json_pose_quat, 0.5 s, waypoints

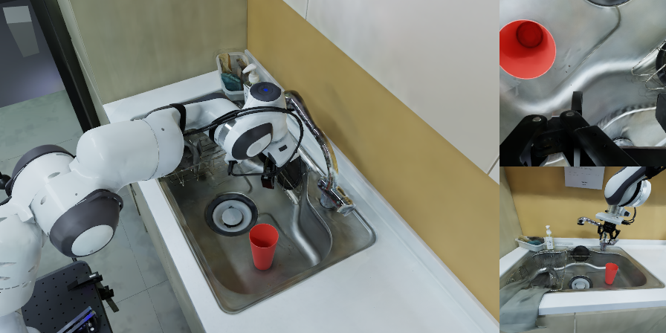R 719 138 136, 14 6 -99, 68 72 15, 62. Camera 273 -499 1059, 33 57 -75, 87 -49 1
{"arm": {"position": [0.719, 0.138, 0.136], "rotation": [0.056, 0.370, 0.926, 0.056], "gripper": 0.062}}

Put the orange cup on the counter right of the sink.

{"arm": {"position": [0.689, 0.127, 0.057], "rotation": [0.015, 0.274, 0.961, -0.023], "gripper": 0.057}}
